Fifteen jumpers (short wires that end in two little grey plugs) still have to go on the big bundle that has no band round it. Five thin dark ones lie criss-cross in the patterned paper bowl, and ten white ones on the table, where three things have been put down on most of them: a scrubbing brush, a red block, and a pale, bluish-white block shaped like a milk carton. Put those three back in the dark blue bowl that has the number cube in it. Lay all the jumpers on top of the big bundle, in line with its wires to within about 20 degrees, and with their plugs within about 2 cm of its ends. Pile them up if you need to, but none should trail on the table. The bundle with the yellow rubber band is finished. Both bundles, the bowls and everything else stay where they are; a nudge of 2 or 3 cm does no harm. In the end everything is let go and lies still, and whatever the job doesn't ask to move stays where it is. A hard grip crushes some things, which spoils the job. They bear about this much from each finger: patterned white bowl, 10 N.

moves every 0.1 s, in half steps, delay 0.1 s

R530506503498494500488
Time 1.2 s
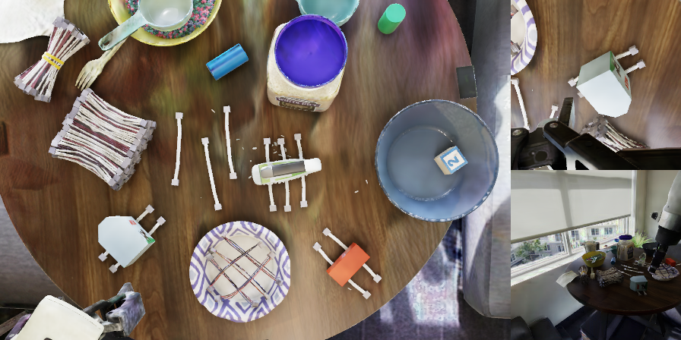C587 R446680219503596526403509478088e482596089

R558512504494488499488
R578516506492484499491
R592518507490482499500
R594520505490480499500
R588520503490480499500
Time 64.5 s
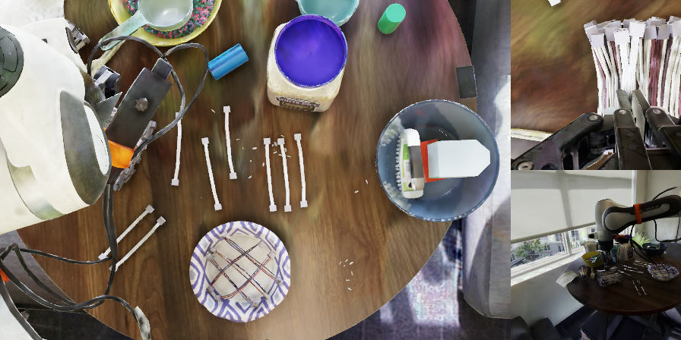C587 R441699279500600500451500413008e475630163

hold
R500496498
hold
hold
hold
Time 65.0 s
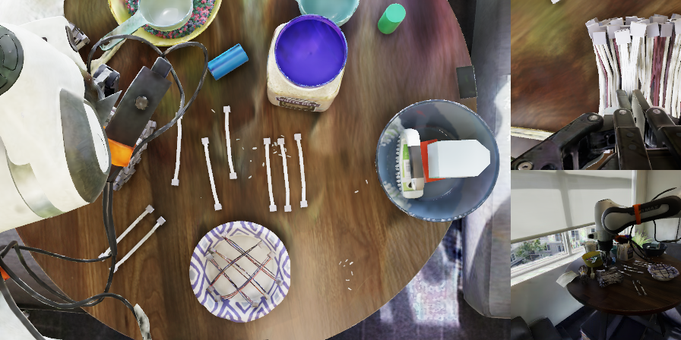C587 R441699279500600500451500413008e475631164

hold
R502500498500498500514
R502500498500498500509
R502500498500498500509
hold
hold
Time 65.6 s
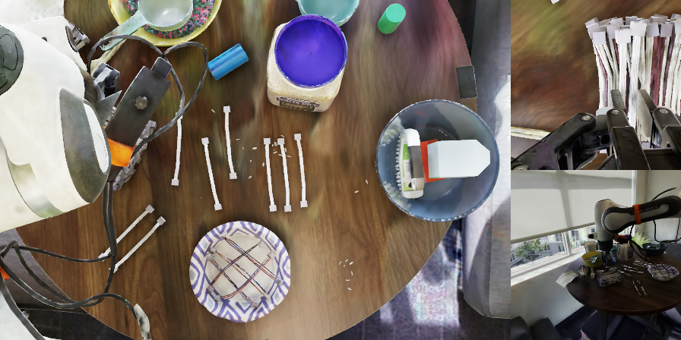C587 R441699279500600500451500413017e475631164

hold
hold
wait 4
R527472491500502500540
R552446483500504500540
R579454476500518500540
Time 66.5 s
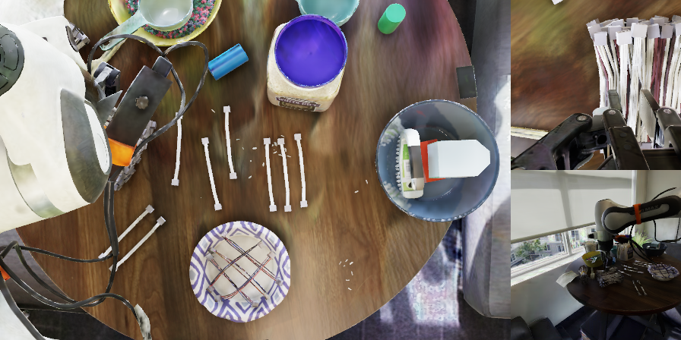C587 R441699279500600500451500413021e475631163

R594472467498530500538
R582496466498534500528
R576516465498540502519
R573526469502546502509
R563524474504542504500
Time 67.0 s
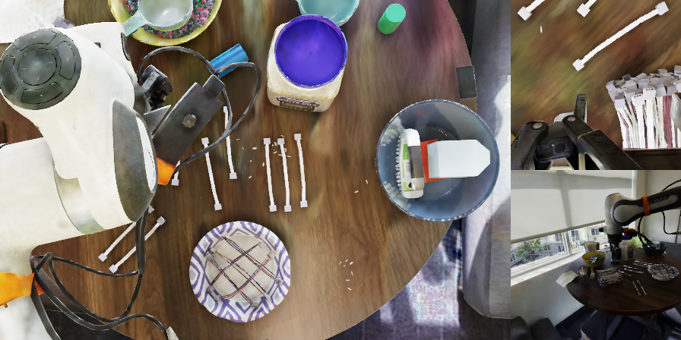C587 R457694275502600499441500419070e481623158

R569522473504546504500
R575520471504548504500
R567516474504544504500
R571516475504546504500
R573518475506548505500
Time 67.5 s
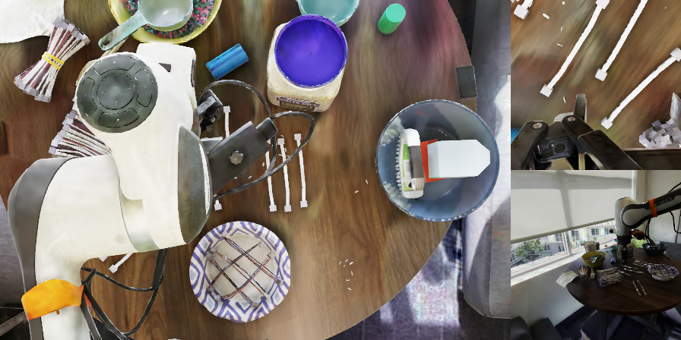C587 R473699270502600498422500438070e485617153

R564516478506544505500
R568518479506546505500
R573518477506548503500
R564514482506544503500
R568516481506546503500
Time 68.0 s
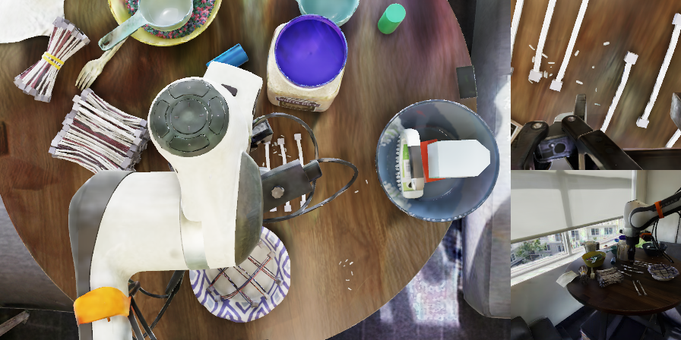C587 R487703265502600498409501458070e489614149

R566514482506546505500
R564514484506544505500
R555516489506534505500
R543518494508526505500
R530518497508520503500
